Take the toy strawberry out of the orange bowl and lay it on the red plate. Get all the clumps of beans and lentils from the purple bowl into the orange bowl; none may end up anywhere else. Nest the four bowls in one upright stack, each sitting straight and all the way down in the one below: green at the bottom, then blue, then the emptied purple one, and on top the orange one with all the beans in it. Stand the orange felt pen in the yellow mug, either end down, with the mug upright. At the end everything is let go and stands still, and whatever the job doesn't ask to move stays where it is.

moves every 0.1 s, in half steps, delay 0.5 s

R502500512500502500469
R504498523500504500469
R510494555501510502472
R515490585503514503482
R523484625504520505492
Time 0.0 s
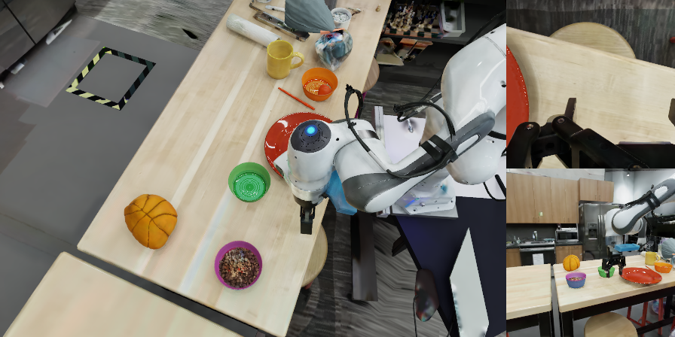C563 R535712323513599494485496401088e632600359

R533478656505524506500
R541472675506526508500
R548470683506528508500
R552470684508528506500
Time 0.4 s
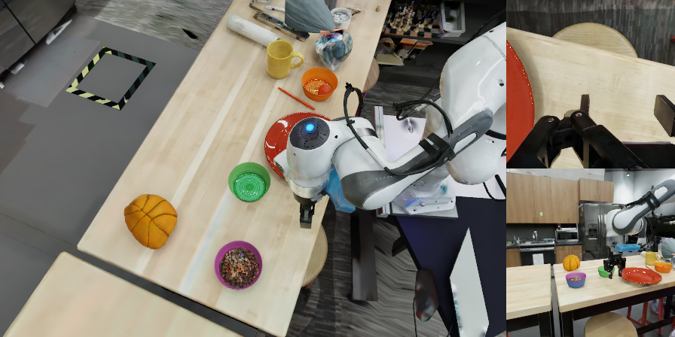C563 R535712326513599493483496402061e633600360

R552472681508528506500
R551474680507526505500
R548476677507526505500
R548476677507528505500
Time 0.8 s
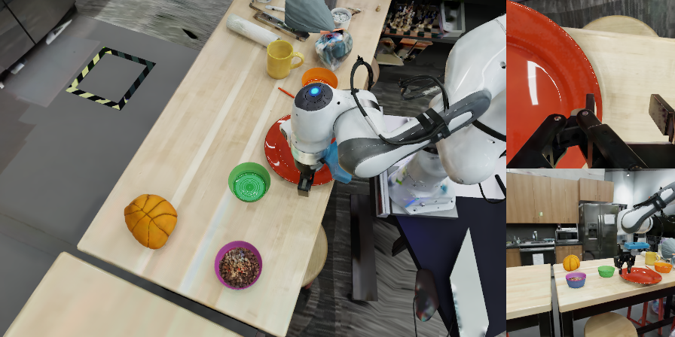C563 R536711347510599494469497405057e641600361

R547478675507528505500
R546478674505528503500
R540476676507528505500
R532474676507526505500
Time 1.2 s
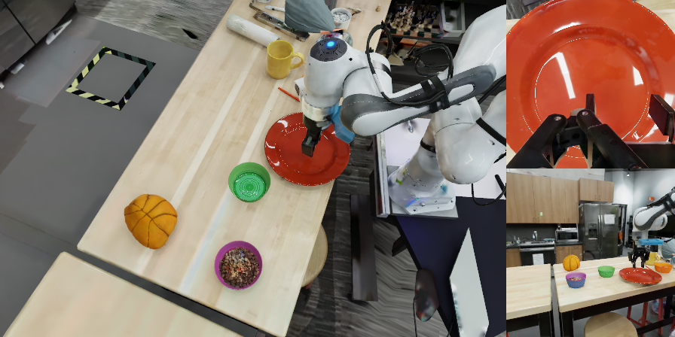C563 R542708375506600496454499411057e650602360

R527476677507526505500
R519482660505522503500
R514486643504520502500
R506492608506514500500
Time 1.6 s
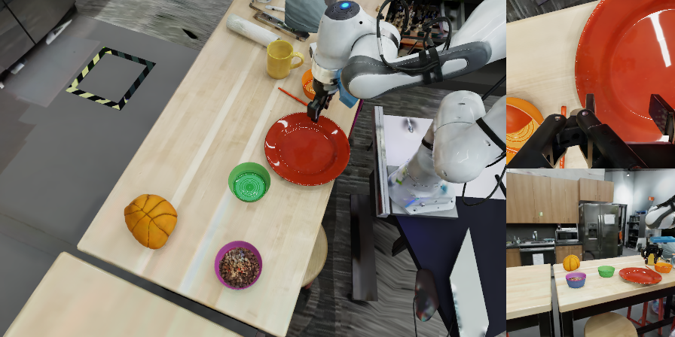C563 R549705402504600497440500420057e651603359

R501494581504508499500
R496496551
R496496532
R495496522
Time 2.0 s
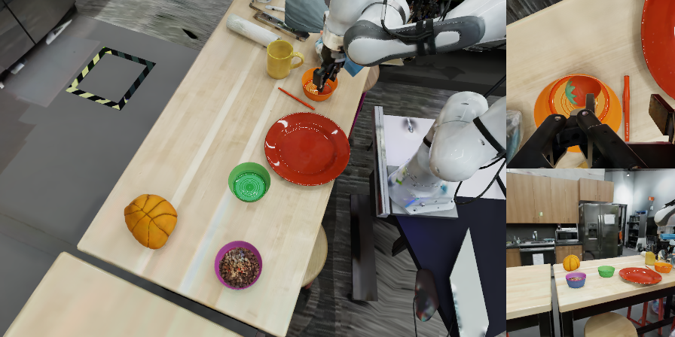C563 R554702425500600499429499429057e649602359

R498496520
R499496517
R499496517
R500496516
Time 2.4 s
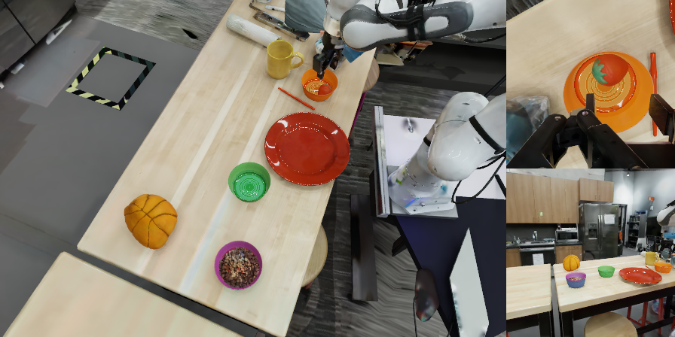C563 R555701435500600499425499434057e644601362

R501498510
R501500507
hold
hold
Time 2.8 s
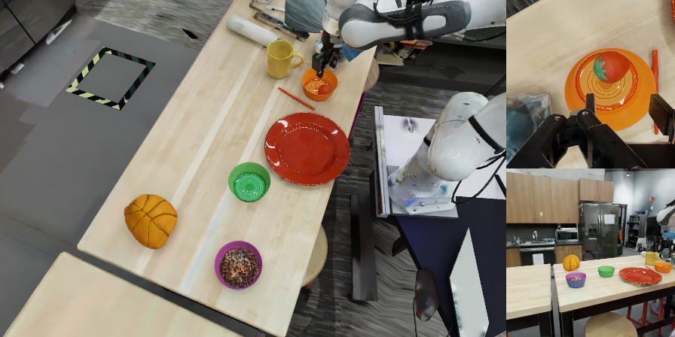C563 R555701436500600500425500434057e643601363

hold
hold
hold
R502506493500504500500
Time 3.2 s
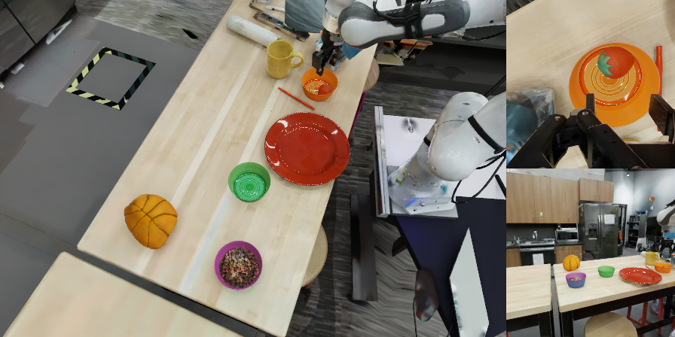C563 R555701438500600501426501433057e643601363

R504512489500508500500
R507536481500514500500
R511560472500520500500
R509584474500518500500
R507598478500514500500
R505594485500510500500
R504588489500508500500
R502568490500508500500
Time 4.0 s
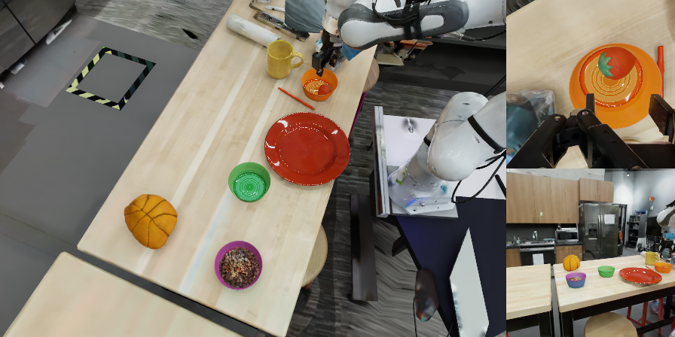C563 R555703438500600501424501435057e642601363

R501552492500508500500
R501530492500508500500
R501516492498508501500
R502508490498506501500
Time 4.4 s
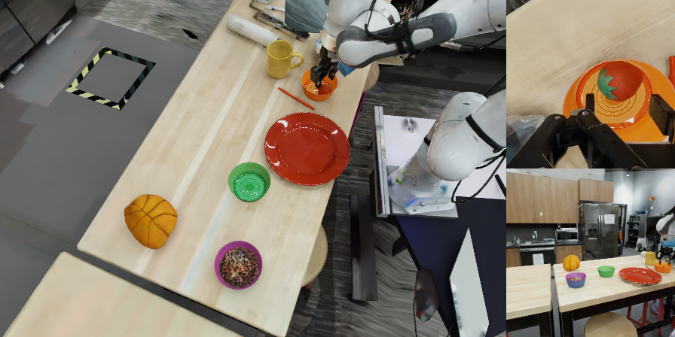C563 R556716436500600501422501437057e639600365

R502504490498506501500
R501502489498506501500
R501502489498506501500
R501502489498506501500
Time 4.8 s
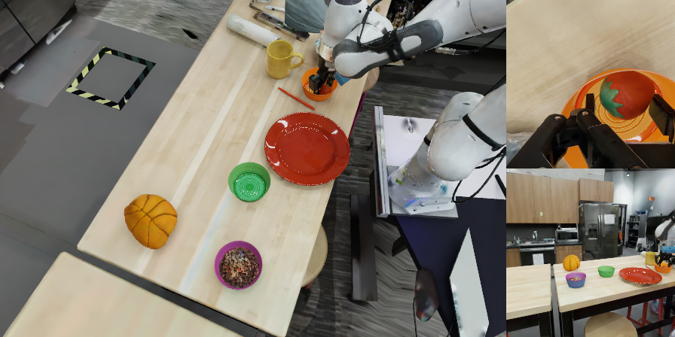C563 R556723436501600502422502438057e635600367

R501502492
R499500493
R498498494
R498496494
R498496494
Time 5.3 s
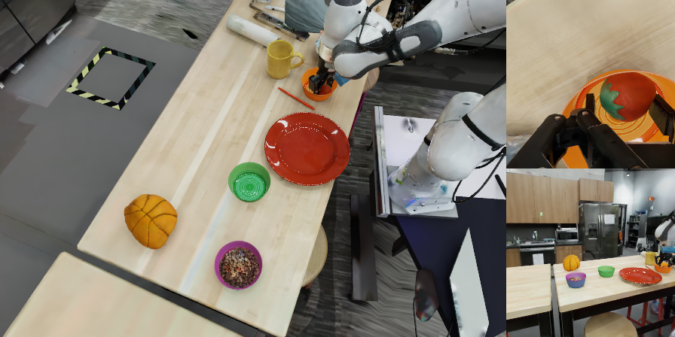C563 R556724436501600501421502439057e634600367

R499496496
R499496496
hold
hold
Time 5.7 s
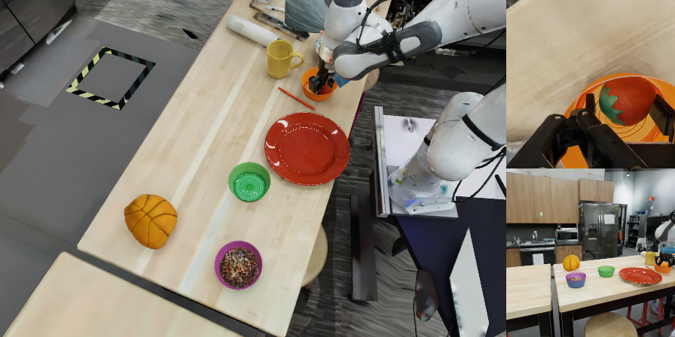C563 R556724435501600501420501440057e634600367

hold
hold
hold
hold
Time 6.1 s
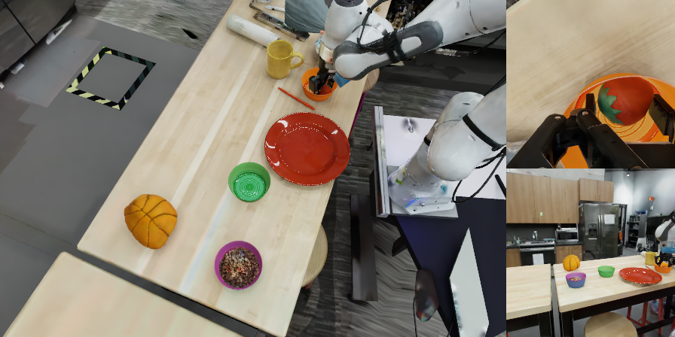C563 R556724435500600501420501440057e635600367

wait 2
R500502500500500500460
R500502500500500500460
R500502500500500500460
R500502500500500500460
R500502500500500500460
R500502500500500500460
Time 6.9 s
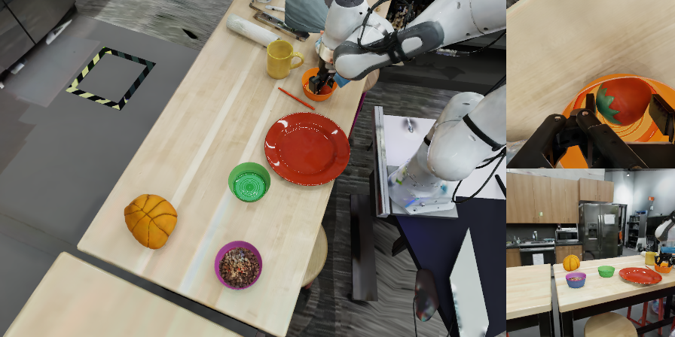C563 R556724435500600501420501440056e635600367

hold
hold
hold
hold
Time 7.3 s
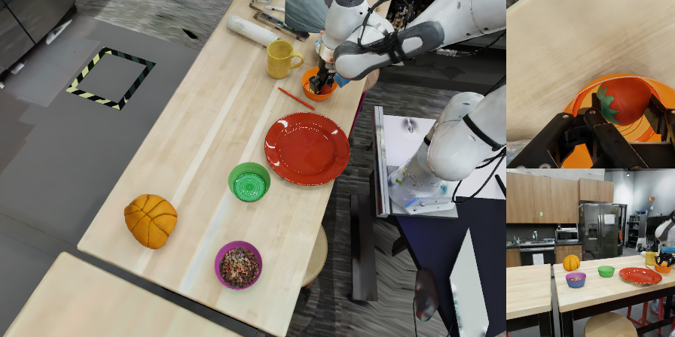C563 R556723435500600501420501440047e635600367

R500492500
R500482500
R500450500
R500418500
R497388490
R495370478
R485394439
R475424406
R465460370500498497490
R461484349
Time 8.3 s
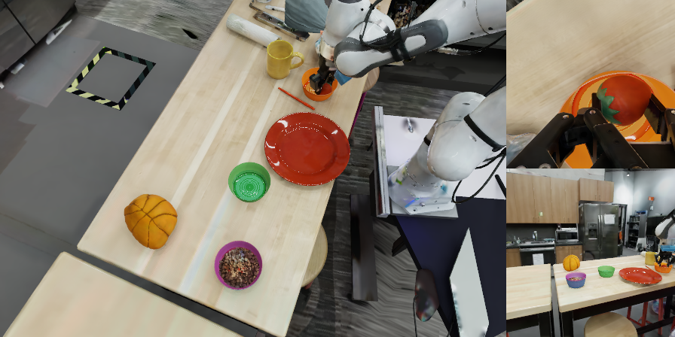C563 R556719434500600501420501440047e638600365

R460498339
R462502338502498499490
R465510348
R465518357
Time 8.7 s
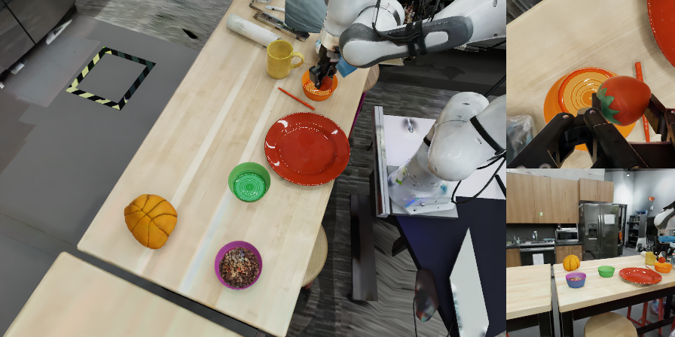C563 R552705425499600501421500439047e646601360

R473546394
R478572424501500502490
R486582465
R490582488
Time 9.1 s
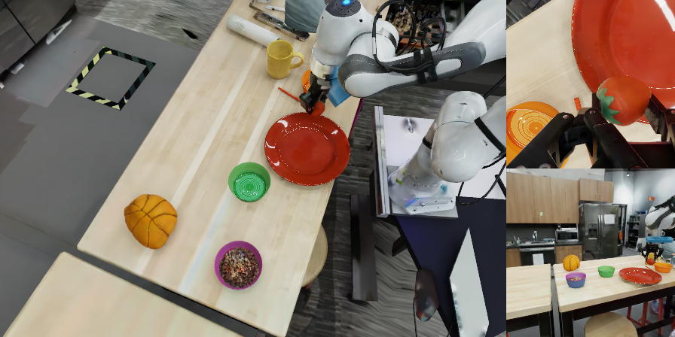C563 R544706401500600501422501438047e649603357

R490564501
R488548502
R488526502
R488512502
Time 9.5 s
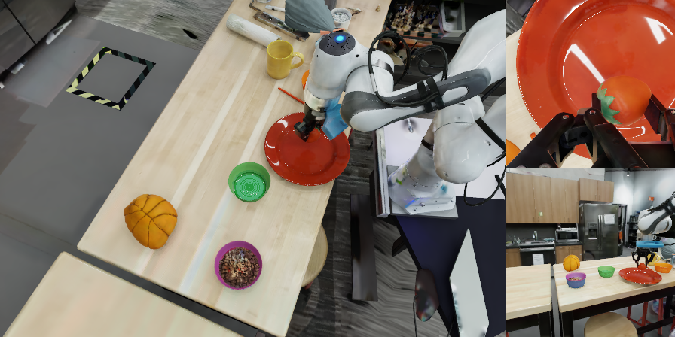C563 R540712383500600502423501437047e649602356

R490502501
R490500501
R491500502500502500514
R491500502500502500514
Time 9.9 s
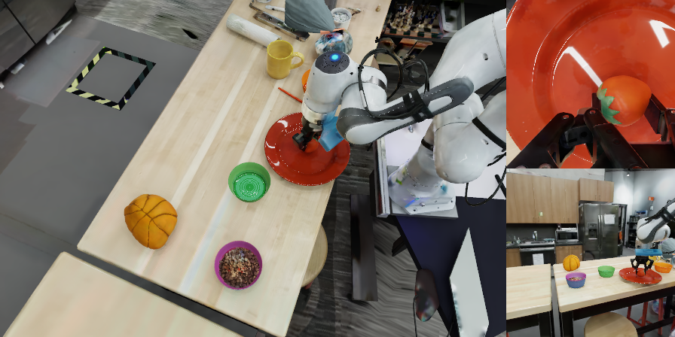C563 R540722382501600501423501437047e643601358

R493500501500500500514
R493500501500500500507
R493500501
R494498502
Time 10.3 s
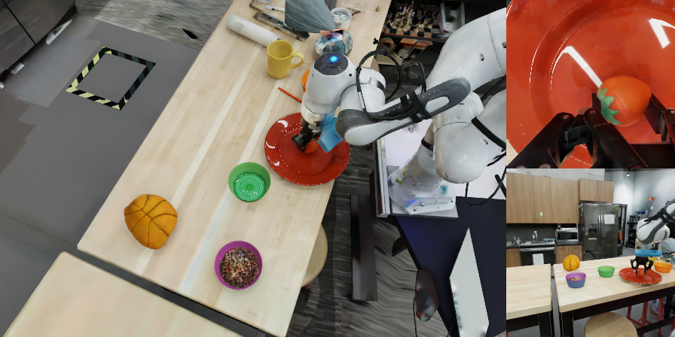C563 R540723382501600501422501437047e642601358

R496498501
hold
hold
hold
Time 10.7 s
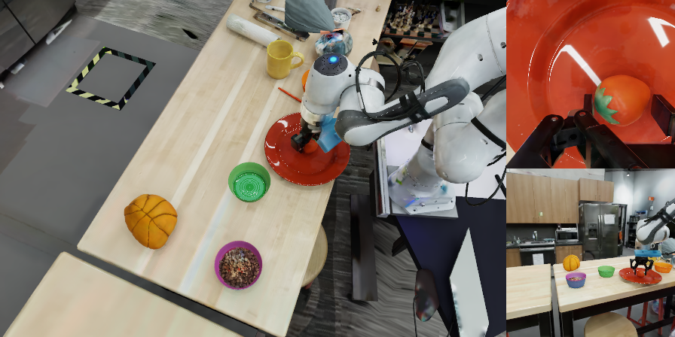C563 R540723382500600501422501437061e642601358

hold
hold
hold
hold
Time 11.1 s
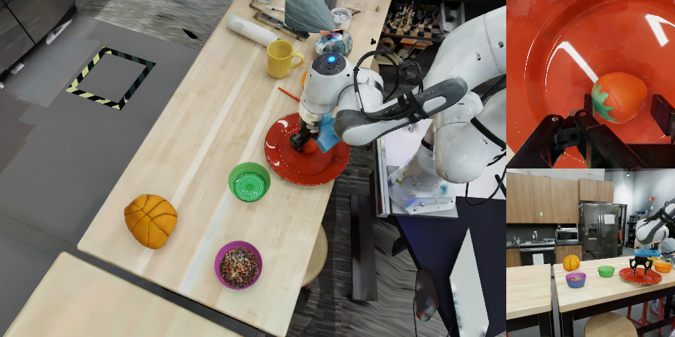C563 R539723382500600501422501437060e641601358

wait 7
R503488500
R503474500
R503438500
R503404500
R494382481498500504464
R486376462498500507464
R469406414495498510467
R451438371493498511477
R437470340491496511487
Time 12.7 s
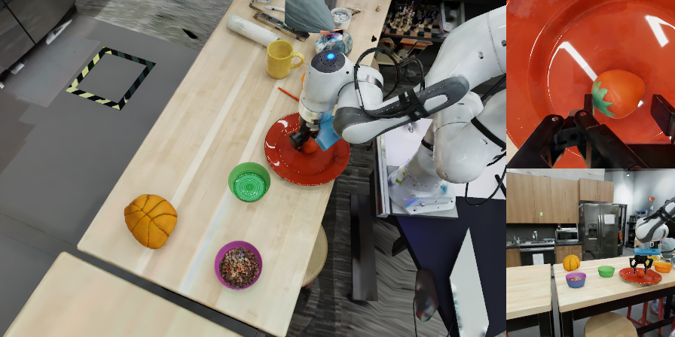C563 R539720382501600501422502437060e642601358

R431488327489496509500
R421496328488498510500
R413500330489498512500
R407502330488498513500
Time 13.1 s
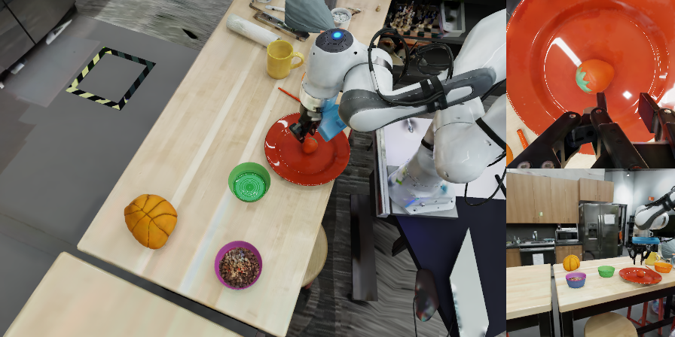C563 R535703376497600500422498437033e649603356

R406502328486498512500
R404502326486498512500
R403502328486500512500
R412502344488500510500
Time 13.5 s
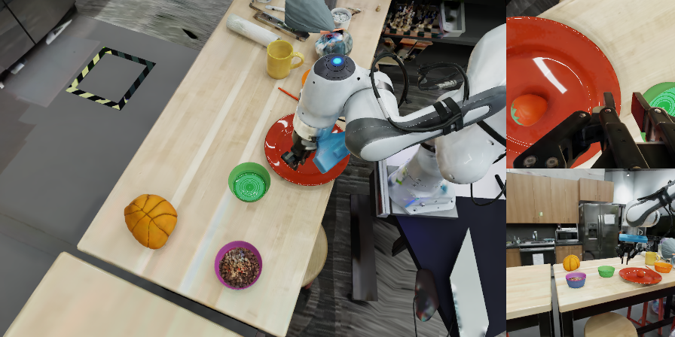C563 R527700350492600495424491436024e647602356

R419502362489500509500
R434504401492498506500
R447504432495498507500
R460504463
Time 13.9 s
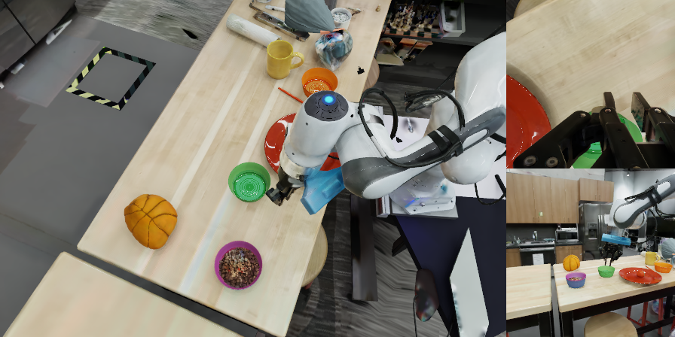C563 R515699325485598490425482436024e637600356

R472502482
R481500493
R486500496
R487500498
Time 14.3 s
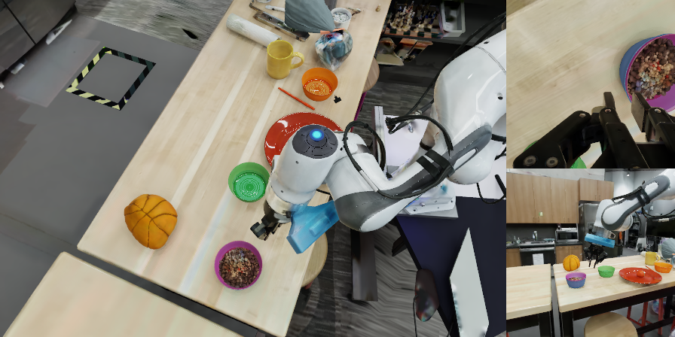C563 R507699305482597484426476437024e625600355

R489502499
R490502498
R493502498
R496502501
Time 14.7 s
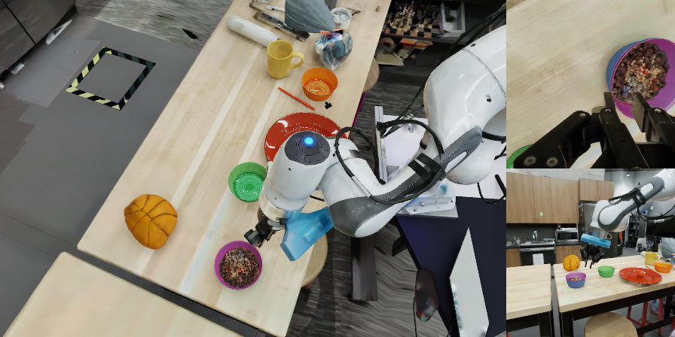C563 R504699302482597483426475437024e621600355

hold
hold
hold
hold
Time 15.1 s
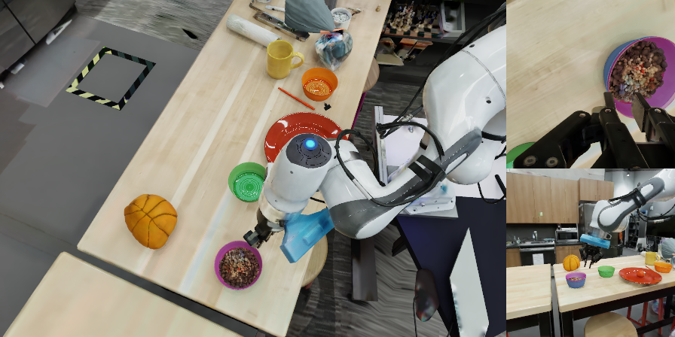C563 R503699301480597484427474437024e621600355

hold
R500510500
R498520501
R496548498
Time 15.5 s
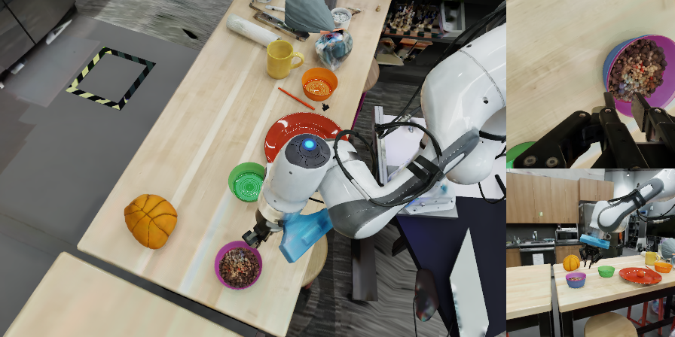C563 R502700302480597484427474437024e620600355

R493574498
R493588495
R492590491
R494572490
R495554488
R499530493
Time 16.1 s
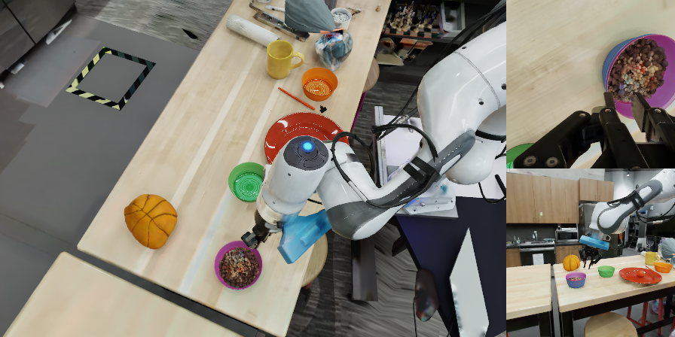C563 R502702301480597484427474437024e618601355

R502512496
R503502497
R504498499
R504496499
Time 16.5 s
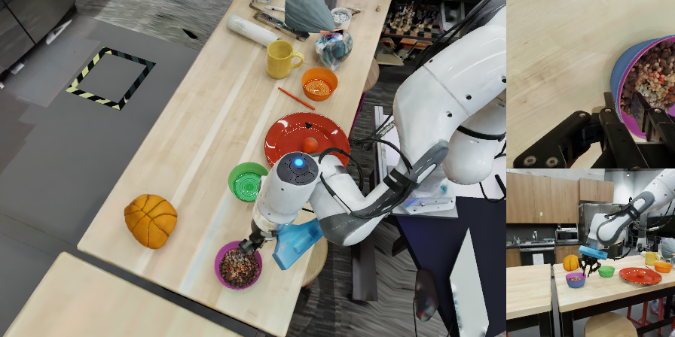C563 R500714301480597484427474436024e610602356

R504498499
R504498499
R503498503
R502498506
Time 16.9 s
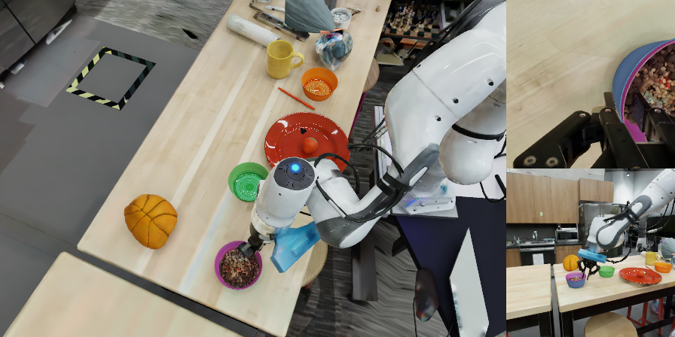C563 R499717300480597484427474436024e607603356

R501498507
R501498507
R502498506
R504498505
R504498502
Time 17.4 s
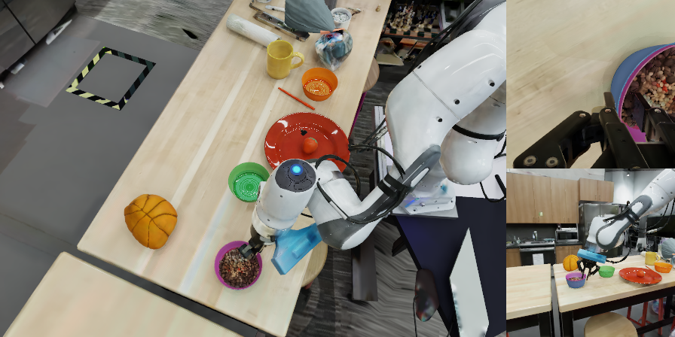C563 R500717299480597483427474437024e607603356

R504498502
hold
hold
R501500502500500500476
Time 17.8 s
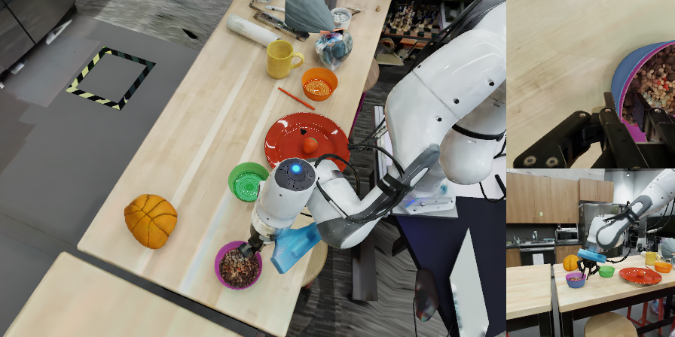C563 R499717300480597483427474437024e607603356

R500502500499500498476
R500502500499500498479
R499502498499500498489
R499500498
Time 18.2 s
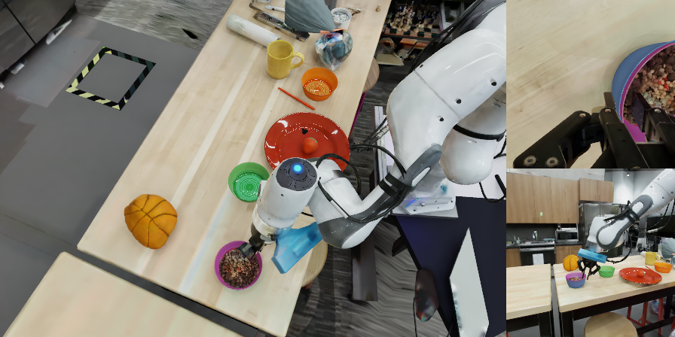C563 R500717300480597484427474437024e607603356

hold
hold
hold
hold
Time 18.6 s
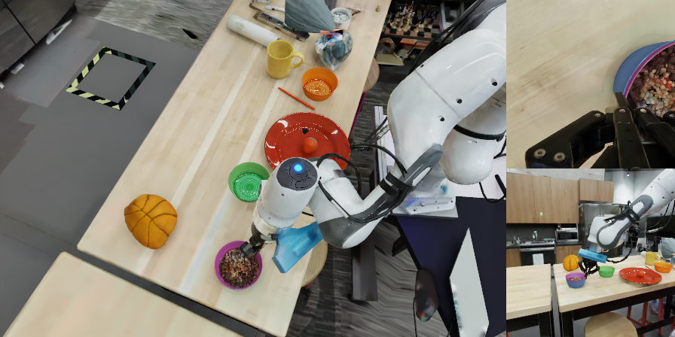C563 R500717300480597484427474437003e608603356

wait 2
R499492498
R499484498
R499456498
R499432498
R500410500
R503398503
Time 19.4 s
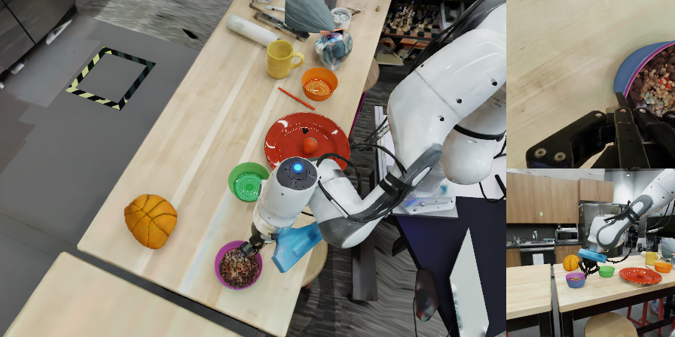C563 R500717300480597484427474437002e608602356

R504414505
R505434506
R504460507
R502480506
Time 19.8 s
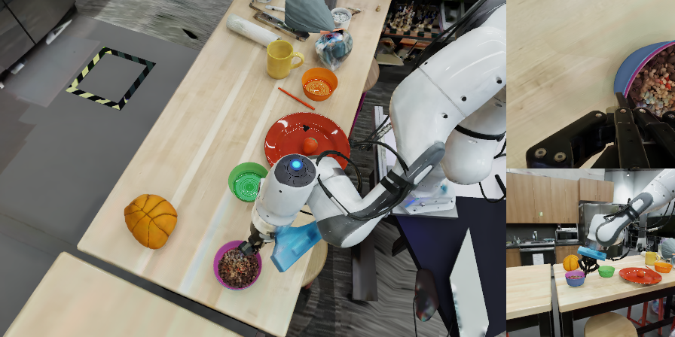C563 R500713299481597483426474438002e609602356

R500490506
R500492506
R498492504
R498492504
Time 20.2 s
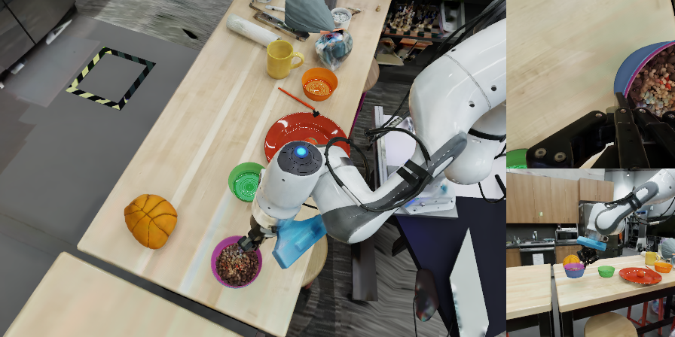C563 R500701299480596483426474438002e615601355

R500492503
R500494500
R502496499
hold
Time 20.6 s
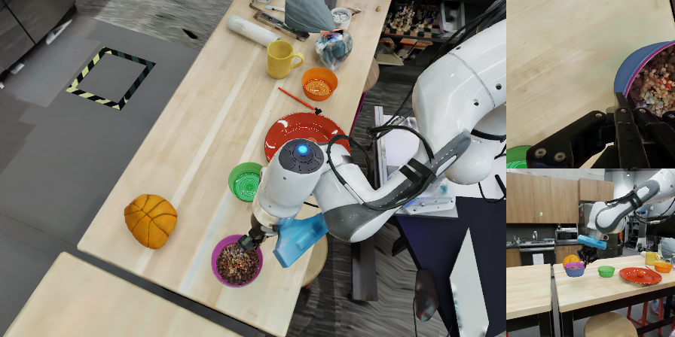C563 R500700299480597483426474437002e616601355

hold
hold
hold
hold
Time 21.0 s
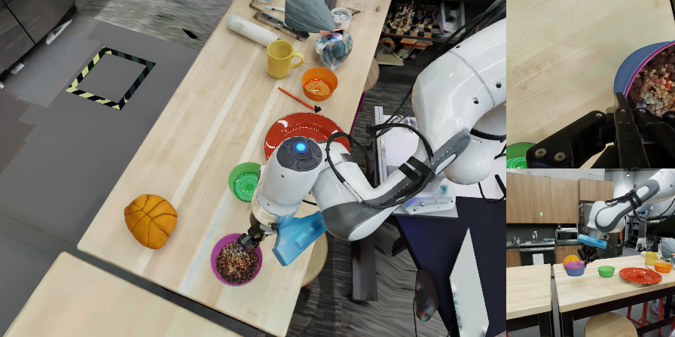C563 R500700300481597483427474437002e616601355

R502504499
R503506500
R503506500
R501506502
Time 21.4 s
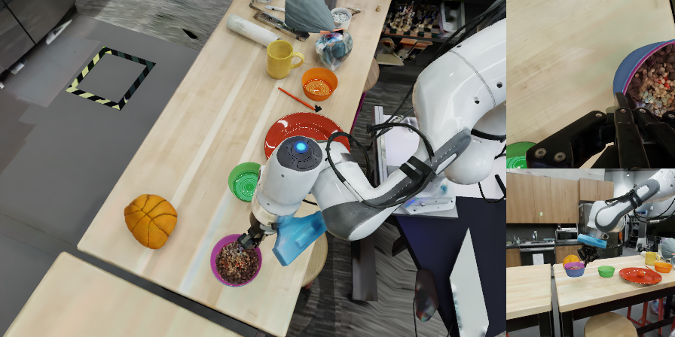C563 R500699300480597483427474437001e617601355

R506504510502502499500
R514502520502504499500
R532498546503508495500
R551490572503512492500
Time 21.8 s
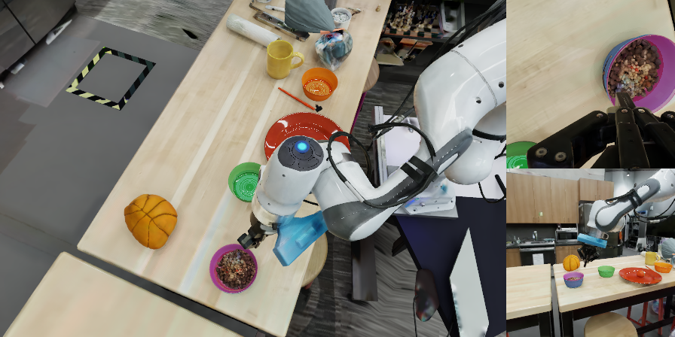C563 R500699300480597483427474437000e617601355

R574482608505518490500
R592476632507522489500
R606474652508526488500
R614474661508528488500
R616474664508528488500
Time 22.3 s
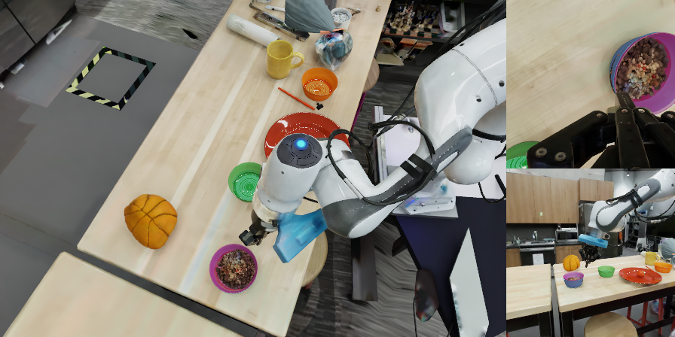C563 R502700303483597484425476438000e619601356

R616476664510528487500
R615478662510528487500
R613480664510528487500
R610484666512528487500
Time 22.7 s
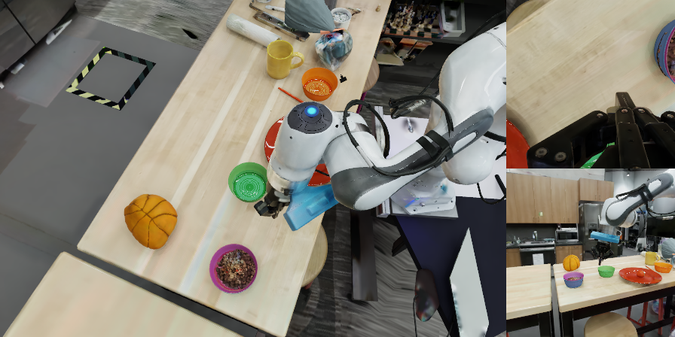C563 R513697320489599487417484446000e632600356

R610488669514528485500
R609490670514528485500
R609492670514526485500
R609494670515526484500
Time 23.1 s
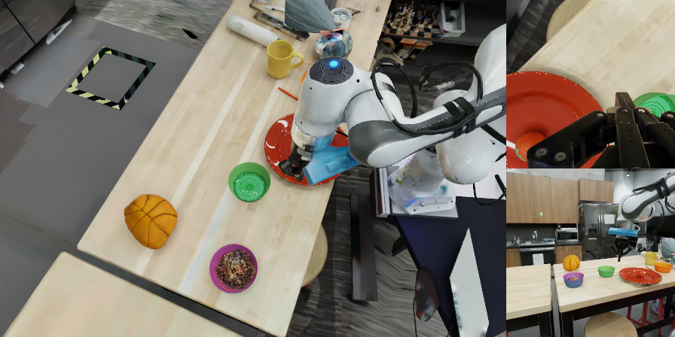C563 R529693343497599490409493458000e649603356

R609496670514528483500
R610496669516528481500
R607496669516528481500
R607496669514528480500
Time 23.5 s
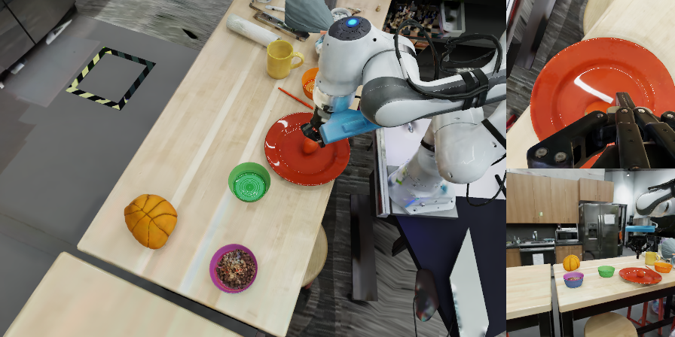C563 R545690366505600492404502471000e660607353

R609496667514528480500
R606494667513528478500
R603492667513528478500
R589490653510524478500
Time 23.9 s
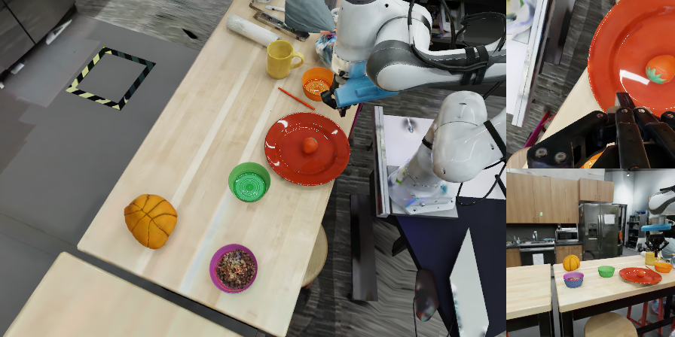C563 R561689390512599494402511484000e664609349

R577490637510520478500
R555490608507516481500
R539490583507512484500
R522490557507506486500
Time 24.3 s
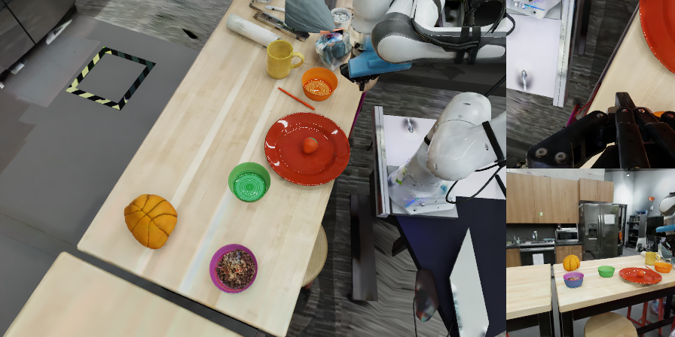C563 R578689412519598496402519499000e662609346

R515490542507502489500
R510490533508500491500
R509490529508500491500
R511490528506500492500
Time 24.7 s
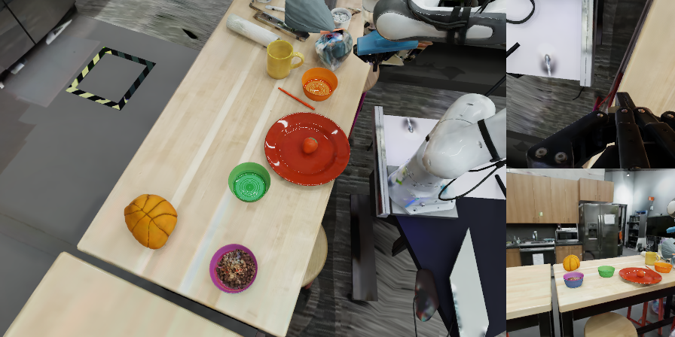C563 R589689428524597495404525509000e657606347

R511492528506502492500
R507494523505502493500
R503496516503502495500
R499498508
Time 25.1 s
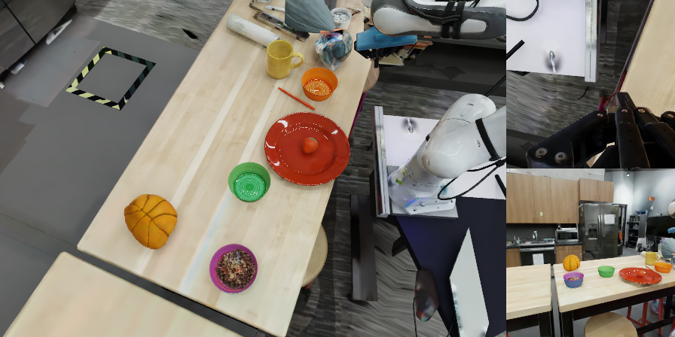C563 R590689431526596495404527511000e654605349

hold
hold
hold
hold
